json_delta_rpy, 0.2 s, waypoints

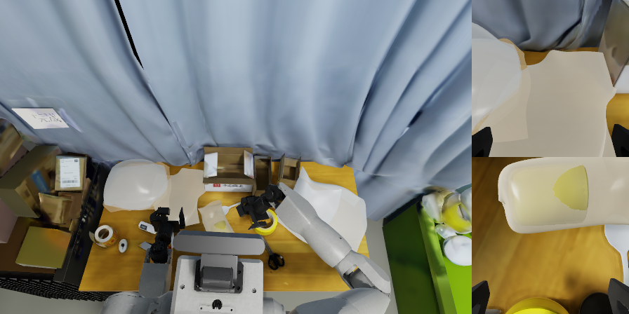R 427 -65 124, -22 50 -83, 90 43 2, 89. L 438 252 142, 93 1 -37, 2 -100 1, 89. Camera -12 -34 1398, 50 2 -87, 6 -100 1

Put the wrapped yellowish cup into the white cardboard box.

{"right": {"position": {"x": 19.5, "y": 38.3, "z": 0.2}, "rotation": {"roll": -7.0, "pitch": -3.8, "yaw": 21.7}}, "left": {"position": {"x": 0.0, "y": 0.0, "z": -0.1}}}
